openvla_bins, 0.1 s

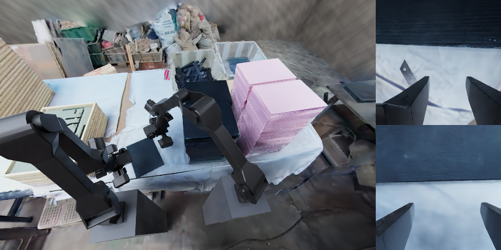R -154 81 786, -24 67 70, -46 -71 53, 60. L -320 198 705, 0 29 96, 47 84 -25, 33. Camera 766, 0 -59 -81

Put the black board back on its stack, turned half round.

128 128 128 128 128 128 179 129 128 128 128 128 128 100
